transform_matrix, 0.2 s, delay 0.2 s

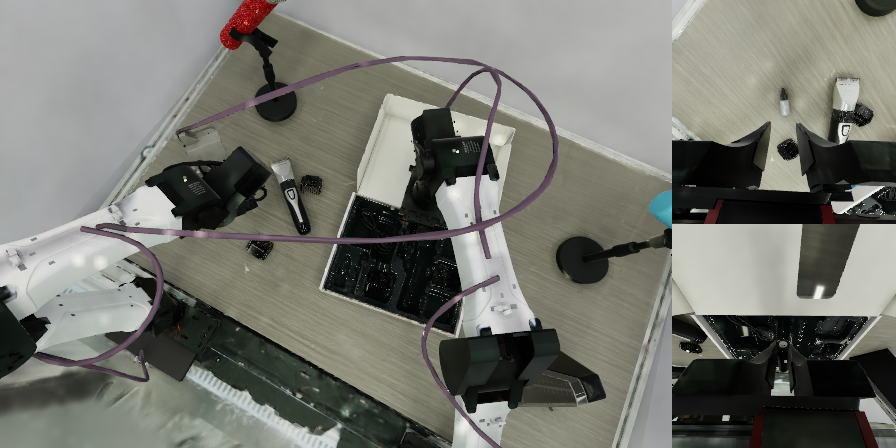R 374 -45 97, 8 1 -100, 17 -99 1, 18. L 255 295 83, 37 45 -81, 77 -64 -1, 42. Camera 144 -3 770, 23 13 -97, 47 -88 -1
right matrix: 0.983 0.166 0.082 0.374 0.166 -0.986 0.007 -0.045 0.082 0.007 -0.997 0.097; gripper: 0.018
left matrix: 0.528 0.766 0.367 0.255 0.619 -0.643 0.450 0.295 0.581 -0.011 -0.814 0.083; gripper: 0.042

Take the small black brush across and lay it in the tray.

right matrix: 0.983 0.166 0.080 0.378 0.166 -0.986 0.006 -0.049 0.080 0.007 -0.997 0.075; gripper: 0.013
left matrix: 0.527 0.766 0.368 0.260 0.621 -0.642 0.449 0.299 0.580 -0.008 -0.814 0.058
